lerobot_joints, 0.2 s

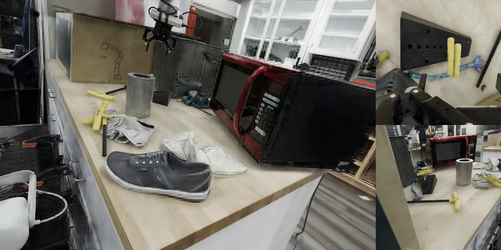R joints 13 29 7 -75 5 101 -39, 640 253 218, -9 11 -99, -83 54 14, 88. Camera 141 -657 303, 61 71 -37, 79 -58 18
{"j1.pos": 13.2, "j2.pos": 28.6, "j3.pos": 7.3, "j4.pos": -75.3, "j5.pos": 4.9, "j6.pos": 100.7, "j7.pos": -39.2, "grip.pos": 100}

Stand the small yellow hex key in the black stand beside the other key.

{"j1.pos": 13.0, "j2.pos": 30.3, "j3.pos": 7.4, "j4.pos": -72.9, "j5.pos": 5.1, "j6.pos": 99.3, "j7.pos": -39.2, "grip.pos": 100}
